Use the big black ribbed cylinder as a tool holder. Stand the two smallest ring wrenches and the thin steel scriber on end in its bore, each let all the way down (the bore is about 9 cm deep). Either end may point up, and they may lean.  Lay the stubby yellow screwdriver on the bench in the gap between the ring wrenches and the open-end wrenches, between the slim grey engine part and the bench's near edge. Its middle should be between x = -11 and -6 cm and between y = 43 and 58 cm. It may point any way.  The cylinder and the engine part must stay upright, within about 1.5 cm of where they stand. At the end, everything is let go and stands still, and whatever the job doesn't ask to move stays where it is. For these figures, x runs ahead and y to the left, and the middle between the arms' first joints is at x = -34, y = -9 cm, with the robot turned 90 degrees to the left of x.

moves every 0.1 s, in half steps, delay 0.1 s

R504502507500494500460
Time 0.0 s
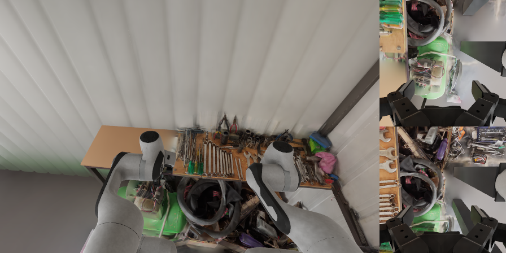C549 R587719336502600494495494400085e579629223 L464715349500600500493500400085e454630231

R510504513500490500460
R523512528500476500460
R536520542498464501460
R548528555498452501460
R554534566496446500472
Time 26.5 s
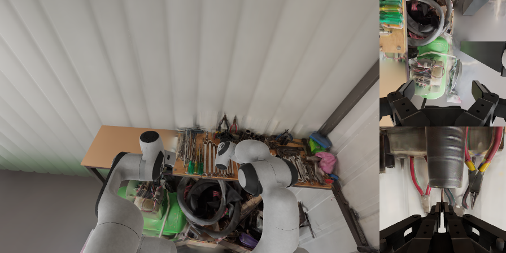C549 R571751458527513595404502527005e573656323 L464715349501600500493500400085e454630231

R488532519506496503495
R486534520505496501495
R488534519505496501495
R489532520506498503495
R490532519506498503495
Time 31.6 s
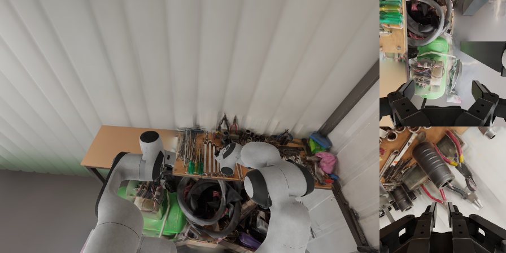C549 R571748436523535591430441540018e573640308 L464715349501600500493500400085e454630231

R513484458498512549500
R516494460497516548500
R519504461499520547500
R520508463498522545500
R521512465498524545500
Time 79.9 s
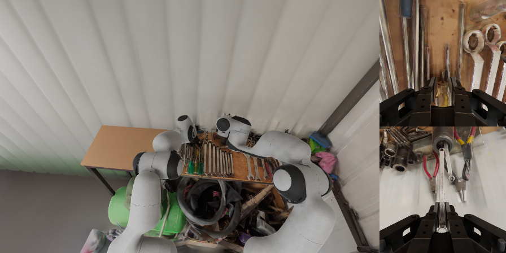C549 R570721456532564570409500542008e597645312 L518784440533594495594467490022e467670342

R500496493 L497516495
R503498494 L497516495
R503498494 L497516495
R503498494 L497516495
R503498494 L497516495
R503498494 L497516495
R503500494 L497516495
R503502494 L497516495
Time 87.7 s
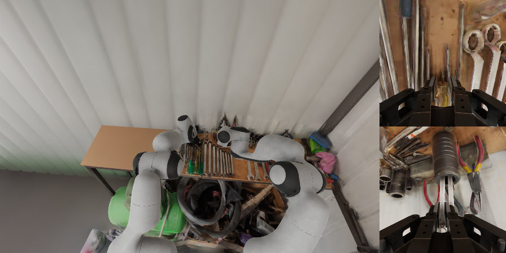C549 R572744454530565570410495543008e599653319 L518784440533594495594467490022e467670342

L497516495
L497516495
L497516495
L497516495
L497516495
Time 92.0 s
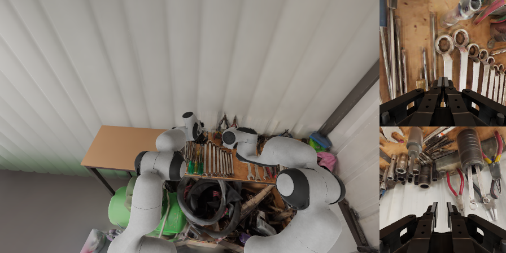C549 R582733441538565567414498550015e597639305 L527774441534594498593466487002e470666339

hold
hold
hold
hold
R514496492 L488504500498500501521
R526494485500504500500 L479508500498500501521
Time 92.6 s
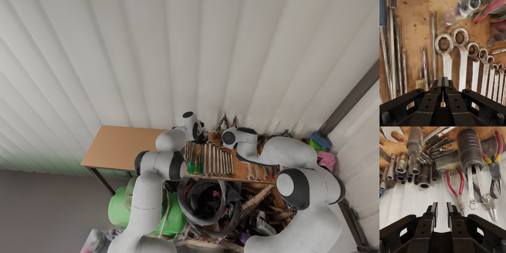C549 R582733441538564567414498550015e597639305 L526774440534594498593466487003e470666339

R551488473500508500500 L467514503497498499519
R569484460500510500500 L459518505497498499506
R571482452500510500500 L460520507
R577478442500512500500 L466520506
R579478436500514500500 L473522506
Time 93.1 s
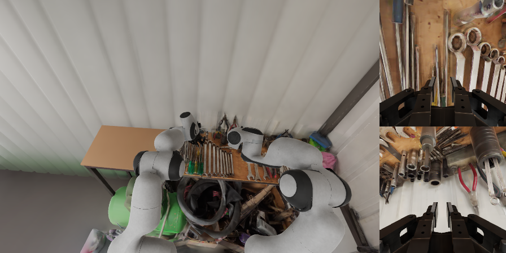C549 R592731439541564565416499554015e599638302 L520776440532595497594468490022e469666339

R581478432500514500500 L481524507498502497500
R559482443499512503500 L490520506
R561482442499514503500 L495520507
R565482441500516504500 L501518509
R575482438499516505500 L503518510
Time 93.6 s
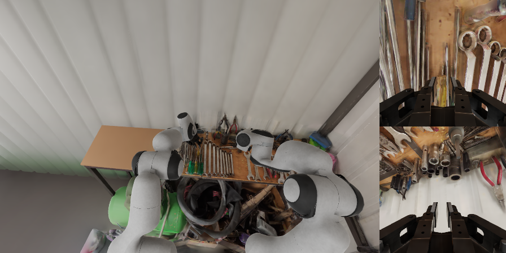C549 R606728432545563563419500558015e599633296 L517777440532595496594468491022e467666339

R559484445499514505500 L503516510
R562482443499514505500 L502516511
R565482441499516503500 L502514511
R572480437499516503500 L503514512
R557482446499514503500 L503512512
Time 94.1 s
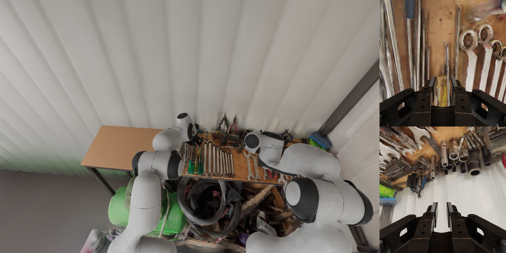C549 R619726426550563560423500564015e598631291 L517778440532595496594468490022e467666340

R559480445499514505500 L505508513
R564480442499514505500 L507504512
R573478439499514505500 L508500509
R558482448498512504500 L506498506
R560480447499512503500 L503496501
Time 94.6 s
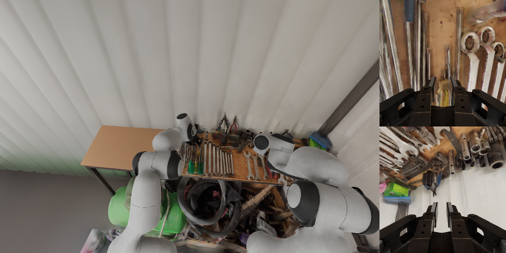C549 R633724419554563556428500569015e598629286 L517780441534594496594466489022e467668341

R561480446499514503500
R570478441499514503500
R553482448498512504500
R558480448498512504500 L498500497
R561478446500512504500 L498500497
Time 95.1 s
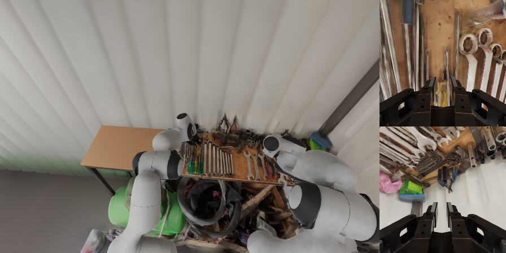C549 R646722412558563552433501574015e597627283 L517780442534594496593466489022e467669341

R569476444500514504500 L498500497
R554480450500512504500 L498500497
R549480453499510503500
R541482458500510504500 L498500497
R534484459500510504500 L498500497
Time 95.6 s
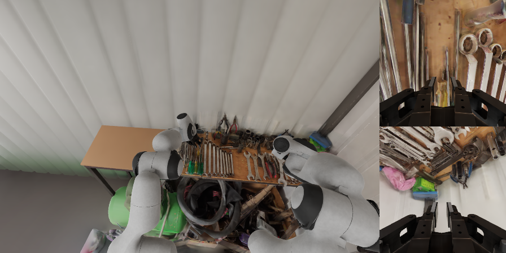C549 R658719406561563548437501578015e598627281 L517780442534594496593466489022e467669341

R532484463500508504500 L498500497
R526484464500508504500 L498500497
R520486467500506504500
R515486470500506504500
R513486474500506504500
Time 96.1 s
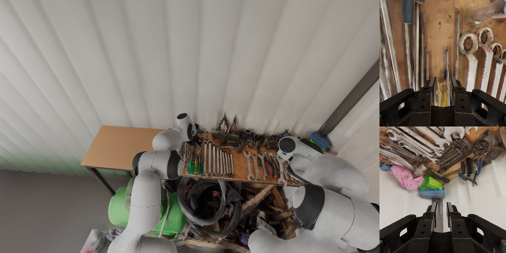C549 R665718403562563546440501580015e598627279 L517780441534594496593466489022e467669341

R511486475500506504500
R511486475500504504500
R511486475 L497496499
R506488478 L497496499
R502488480
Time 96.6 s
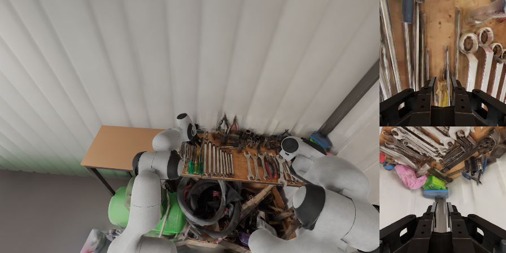C549 R668718401563564545441501581015e598626279 L517780441534594496593466489022e467669341

R497490483
R495490484
R495490484
R495490484
R495490484
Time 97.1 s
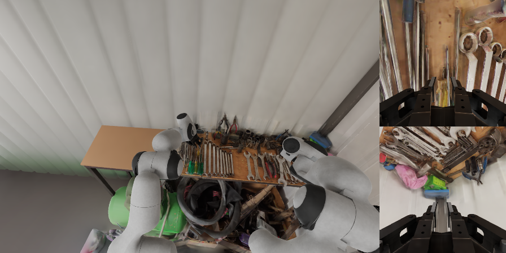C549 R668717400562564545441501581015e598626279 L517779441534594496593466489022e467668341

R496492489
R496496493
R495500499
R497504502
R499504505
